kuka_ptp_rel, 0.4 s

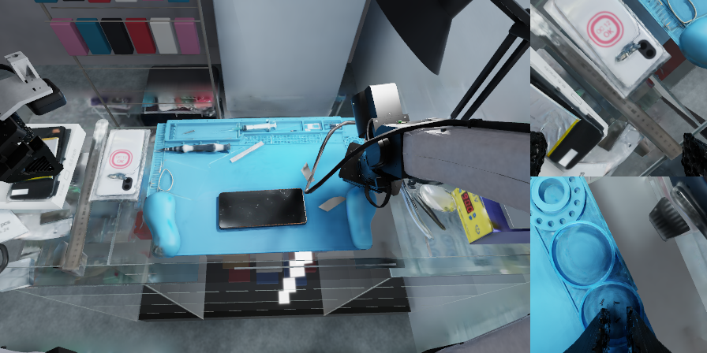R joints 9 99 51 -23 13 29, 351 -215 20, 35 -17 -92, -40 -92 2, 13. L joints 23 99 87 -71 14 66, 327 325 156, 19 -19 -96, -70 -71 0, 86. Camera 54 -2 561, 48 -3 -87, -3 -100 2

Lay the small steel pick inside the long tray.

R: PTP_REL {A1 0.81, A2 -1.68, A3 0.35, A4 -0.89, A5 -4.64, A6 -10.46}
R: GRIP(12.7)
L: GRIP(86.0)
